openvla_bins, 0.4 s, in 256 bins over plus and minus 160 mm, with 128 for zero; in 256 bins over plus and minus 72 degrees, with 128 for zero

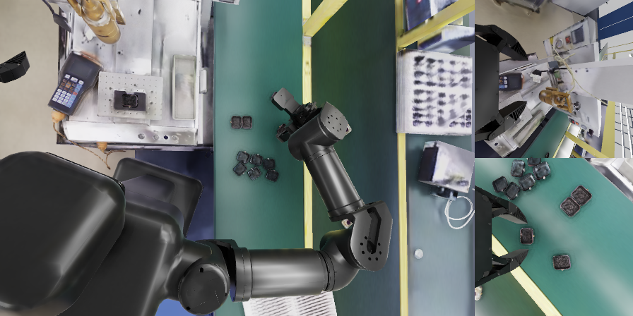R 177 -106 866, -17 1 98, 65 -75 12, 64. L -510 -262 531, 29 -72 63, 87 48 14, 94. Camera 850, 18 -1 -98

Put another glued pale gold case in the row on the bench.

127 129 141 127 128 129 177 128 128 128 128 128 128 255
